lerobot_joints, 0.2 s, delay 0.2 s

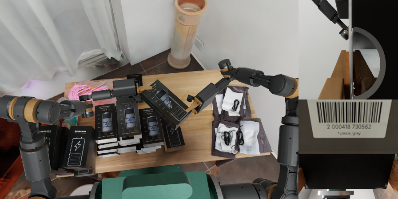R joints 18 76 106 67 -135 -106 132, 337 -165 365, -58 81 0, 0 0 -100, 57. L joints -53 99 83 -115 -105 -85 63, 451 -9 395, 9 -100 -1, 0 1 -100, 2. Camera 24 15 1162, 44 -2 -90, -7 -100 -1
{"right_j1.pos": 17.7, "right_j2.pos": 76.4, "right_j3.pos": 105.7, "right_j4.pos": 67.4, "right_j5.pos": -134.6, "right_j6.pos": -105.9, "right_j7.pos": 132.3, "right_grip.pos": 79, "left_j1.pos": -52.6, "left_j2.pos": 99.0, "left_j3.pos": 82.6, "left_j4.pos": -114.7, "left_j5.pos": -105.4, "left_j6.pos": -84.5, "left_j7.pos": 63.2, "left_grip.pos": 2}

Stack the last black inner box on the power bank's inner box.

{"right_j1.pos": 18.7, "right_j2.pos": 75.5, "right_j3.pos": 105.0, "right_j4.pos": 69.7, "right_j5.pos": -135.4, "right_j6.pos": -105.6, "right_j7.pos": 130.9, "right_grip.pos": 74, "left_j1.pos": -52.3, "left_j2.pos": 98.6, "left_j3.pos": 83.2, "left_j4.pos": -114.0, "left_j5.pos": -104.6, "left_j6.pos": -84.8, "left_j7.pos": 63.0, "left_grip.pos": 0}
